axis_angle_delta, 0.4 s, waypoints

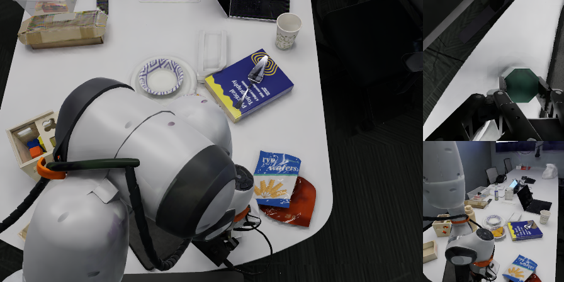R 224 -212 35, -19 18 -97, 68 73 0, 38. Camera 12 -212 1087, 45 -1 -90, -2 -100 0

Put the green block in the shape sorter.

position: 1.2 0.9 6.6; rotation: -0.95 -0.31 -0.09 0.2; gripper: 0.0
